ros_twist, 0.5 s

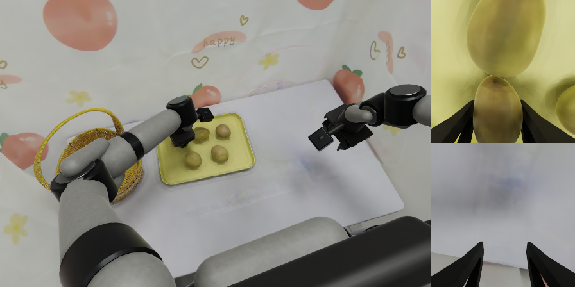R 255 -349 158, 1 -1 -100, 98 17 1, 43. L 469 38 31, 3 2 -100, -99 -14 -3, 42. Camera 23 76 822, 44 -16 -88, -33 -94 0

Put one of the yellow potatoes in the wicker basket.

right_twist: {linear: {x: 0.000, y: 0.000, z: 0.000}, angular: {x: 0.00, y: 0.00, z: 0.00}}
right_gripper: {position: 0.045}
left_twist: {linear: {x: -0.045, y: 0.131, z: 0.148}, angular: {x: 0.32, y: -0.39, z: -0.28}}
left_gripper: {position: 0.029}
